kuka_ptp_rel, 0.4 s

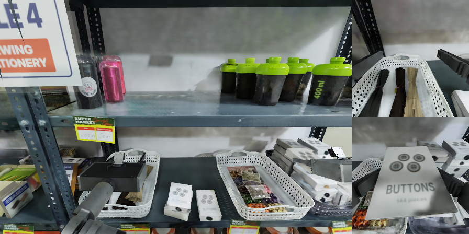R joints 145 -82 -51 -120 17 118 -30, 589 -467 189, 90 4 -42, 4 -100 -2, 80. L joints -97 -117 148 -125 62 78 -21, 611 169 198, 99 -4 -14, -4 -100 0, 92. Torso joints 521. Base. Camera 129 0 516, 94 0 -33, 0 -100 -1

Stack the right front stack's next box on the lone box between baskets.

R: PTP_REL {A1 -3.59, A2 -7.34, A3 -20.29, A4 0.67, A5 -13.23, A6 -5.18, A7 14.10}
R: GRIP(39.9)
